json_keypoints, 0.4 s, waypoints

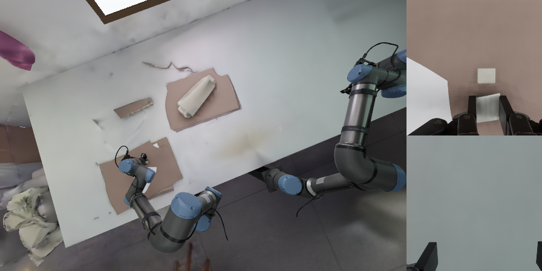R 440 -799 316, 0 0 -100, 57 -82 0, 88. L 479 552 35, 0 0 -100, 84 -55 0, 23. Camera 409 122 1238, 8 -3 -100, -37 -93 0
{"right": {"points": [440.0, -799.3, 436.4, 409.0, -755.2, 316.4, 470.7, -843.4, 316.3]}, "left": {"points": [479.4, 551.6, 154.7, 497.2, 540.0, 34.7, 461.4, 563.4, 34.8]}}

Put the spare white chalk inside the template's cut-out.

{"right": {"points": [439.8, -799.4, 436.2, 408.7, -755.3, 316.3, 470.5, -843.4, 316.1]}, "left": {"points": [479.6, 551.5, 148.3, 487.6, 546.0, 28.3, 470.8, 556.9, 28.3]}}
